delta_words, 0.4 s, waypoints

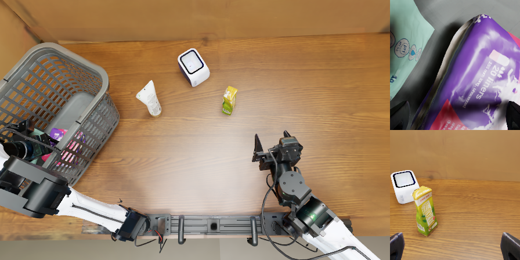R 200 701 221, -11 17 98, 99 -1 12, 84. L -552 816 224, 15 94 32, 93 -24 29, 79. Camera 899, -4 94 33, 100 4 0

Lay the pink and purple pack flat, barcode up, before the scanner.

R right 2 down 1 cw 1 open 1 L right 15 down 10 away 14 tipnear 3 ccw 14 tipright 4 close 11
